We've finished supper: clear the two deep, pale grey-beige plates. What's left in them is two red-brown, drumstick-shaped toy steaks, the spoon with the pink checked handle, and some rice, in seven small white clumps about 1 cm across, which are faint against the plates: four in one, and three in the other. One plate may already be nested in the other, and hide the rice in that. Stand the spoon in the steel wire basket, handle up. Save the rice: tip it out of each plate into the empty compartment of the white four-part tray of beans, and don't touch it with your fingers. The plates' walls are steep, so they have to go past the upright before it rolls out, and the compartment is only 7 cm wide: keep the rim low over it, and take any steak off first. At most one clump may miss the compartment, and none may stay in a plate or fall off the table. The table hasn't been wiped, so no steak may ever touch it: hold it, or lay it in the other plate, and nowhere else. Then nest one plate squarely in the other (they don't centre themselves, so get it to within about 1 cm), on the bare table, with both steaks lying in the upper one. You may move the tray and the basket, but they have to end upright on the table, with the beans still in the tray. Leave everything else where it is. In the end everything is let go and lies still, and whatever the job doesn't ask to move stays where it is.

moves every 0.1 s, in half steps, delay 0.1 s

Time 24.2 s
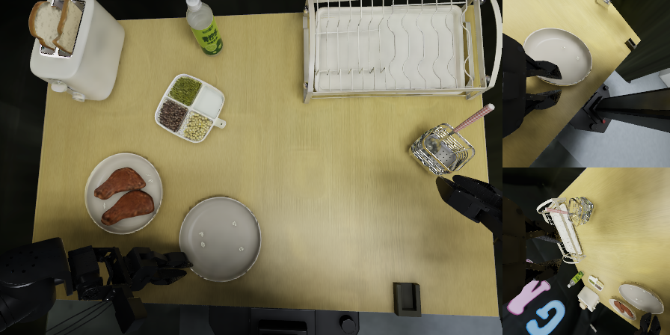C581 R571648260457564564413451492041e625557153 L442706209553583486437528428027e366586182

L515522495
L517522494
L511514495
L504504495
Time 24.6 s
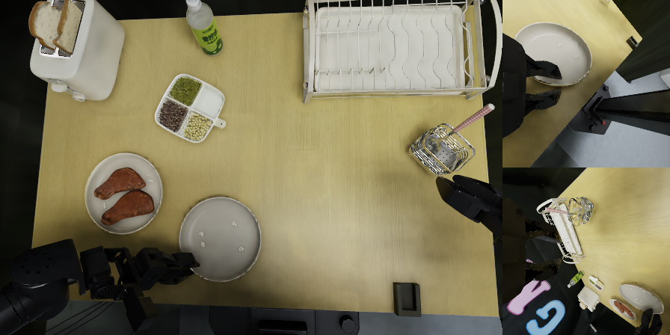C581 R571648260457564564413451492041e625557153 L444709208554583486437528428027e367591181

L499500498498500501473
L502500499498500501473
L503500501500500500482
L504500503502500499495
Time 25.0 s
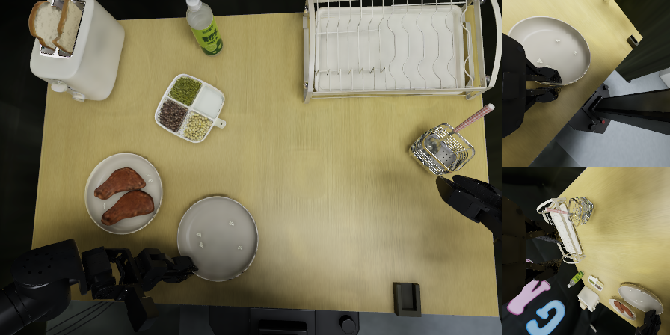C581 R571648260457564564413451492041e625557153 L444710208553584485437527428005e367592181

L503500501499500498495
L502500499499500498495
L500486500
L500472500
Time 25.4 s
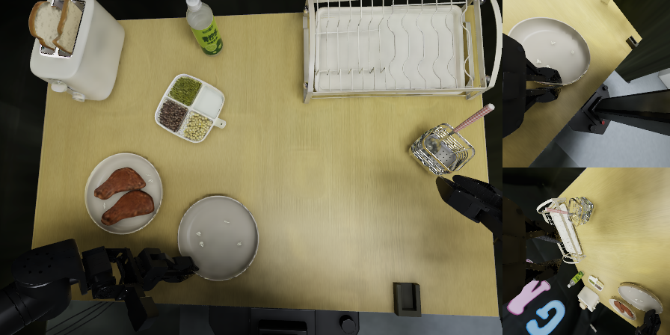C581 R571648260457564564413451492041e625557153 L444709208554583485437528427005e367590181

L500464500
L498464501
L498478501
L498494501
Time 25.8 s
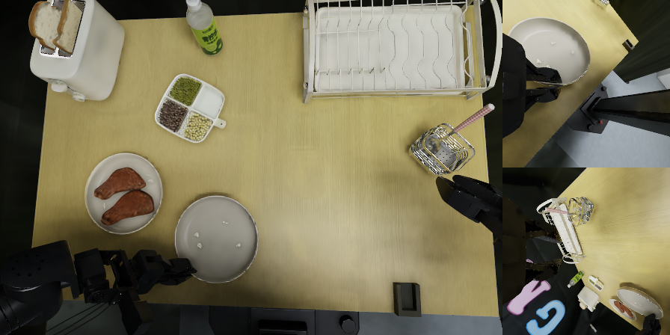C581 R571648260457564564413451492041e625557153 L444703208554583485437528428005e366585182

hold
hold
L515472508493484504495
L531446516486466507495
L540434525476466506495
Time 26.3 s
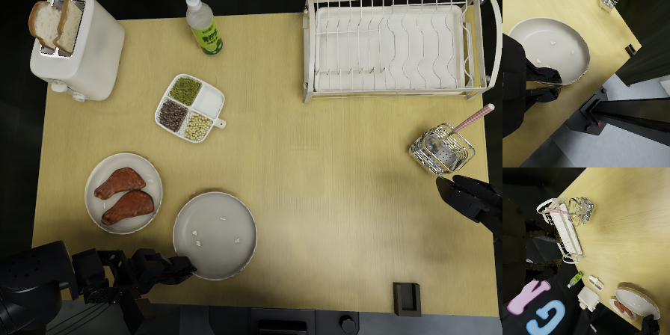C581 R571648260457564564413451492041e625557153 L447698210553584488447522418005e366582183

L539438536471468504495
L542442564470464499495
L546444573470462495495
L549452587478460493495
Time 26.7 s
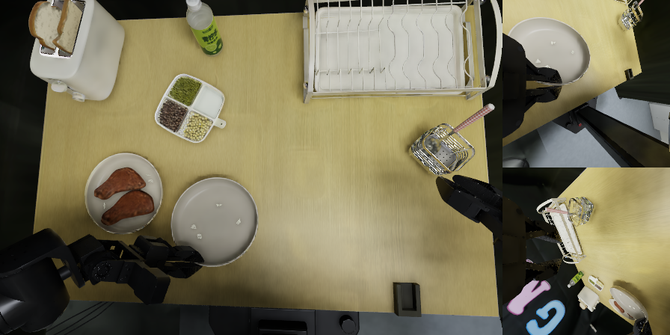C581 R571648260457564564413451492041e625557153 L455686219556581482471498404005e366584184

L552458593482458491495
L554460601487454491495
L555462611491450491495
L555460618493450490495
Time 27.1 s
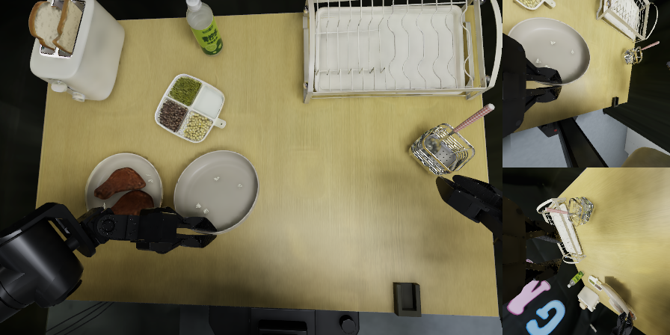C581 R571648260457564564413451492041e625557153 L465679239565576493505487401005e369597187

L555462618495452489495
L553462621496454488495
L550462620494454488495
L547464622495452487495
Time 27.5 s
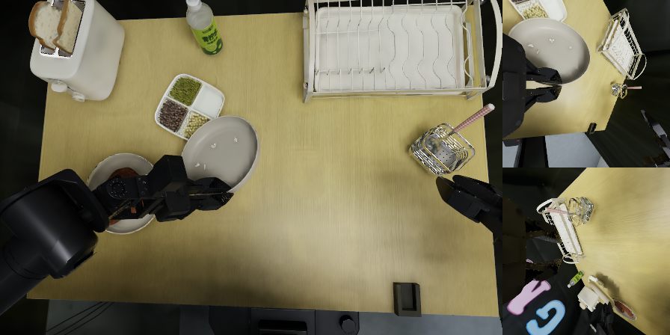C581 R571648260457564564413451492041e625557153 L475673262568572513538479410005e378613195

L546464625497452486495
L540466623495452482495
L538466622496452479495
L528468616497454472495
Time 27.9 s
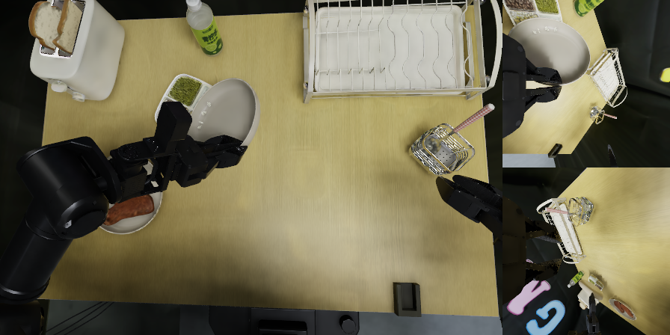C581 R571648260457564564413451492041e625557153 L482668286567566535565472429005e391627202

L521468608496456466495
L506478596496458462495
L502482582499462458495
L488494556501470457495
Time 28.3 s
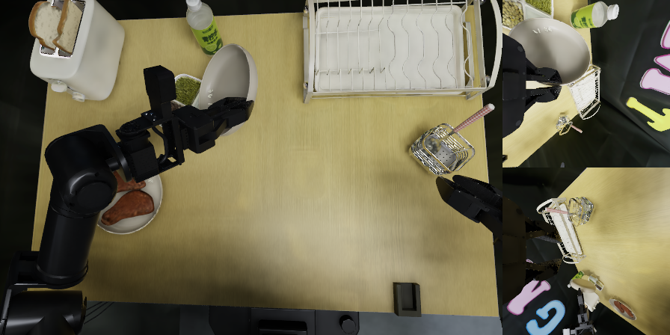C581 R571648260457564564413451492041e625557153 L485662307569548555573453450005e402637201

L480500535503478453495
L481508516502488472495
L490510503499496494495
L501496502
